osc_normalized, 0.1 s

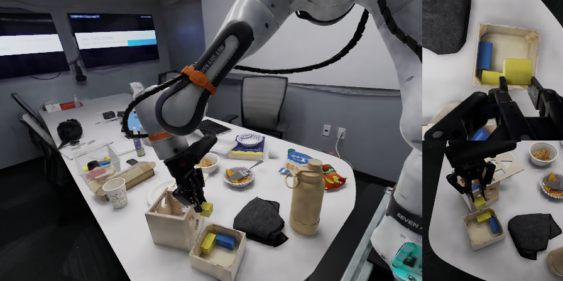R 420 267 193, -34 -11 -94, -47 88 6, 30. Camera 32 516 603, 71 -57 -42, -66 -75 -10

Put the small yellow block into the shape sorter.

[0.064, 0.002, 0.009, 0.004, -0.016, 0.116, 1.00]
